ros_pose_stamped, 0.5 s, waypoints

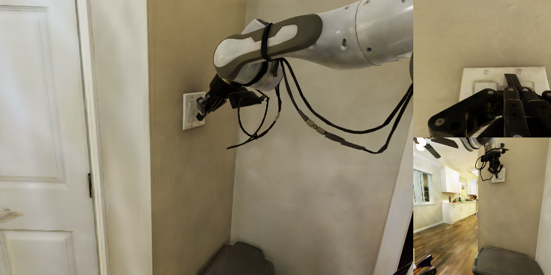R 669 5 498, 62 16 -77, -25 97 -1, 0. Camera -43 476 663, 79 -55 -27, -57 -82 2
pose: {position: {x: 0.6686, y: 0.0055, z: 0.4983}, orientation: {x: -0.121, y: 0.933, z: 0.041, w: 0.338}}
gripper: {position: 0.0000}

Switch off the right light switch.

pose: {position: {x: 0.6760, y: -0.0234, z: 0.4964}, orientation: {x: -0.117, y: 0.936, z: 0.041, w: 0.331}}
gripper: {position: 0.0004}
